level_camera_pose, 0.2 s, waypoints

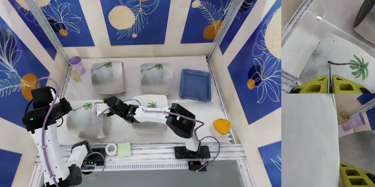R -235 808 414, -72 43 54, 10 -71 70, 15. L -381 675 323, -15 82 55, 85 -17 50, 3. Camera 988, -2 86 50, 100 2 0
R441702353428543554510429570015 L405669331485582555585483550003

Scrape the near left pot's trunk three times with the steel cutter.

R441702353427543554510429570012 L404667332487580558584477550000
